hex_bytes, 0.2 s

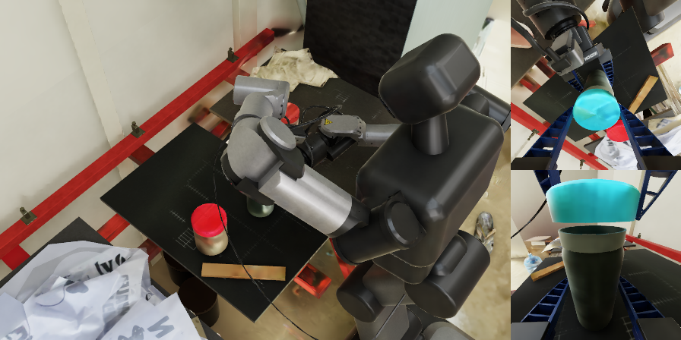R 10 1215 838, -76 10 -65, -65 0 76, 79. L 12 1103 841, 0 100 1, 28 1 -96, 81. Camera 1295, 0 80 60, 100 0 0

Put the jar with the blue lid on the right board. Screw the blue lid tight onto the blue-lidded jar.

800800800800800800A068047FA8358068048059AE
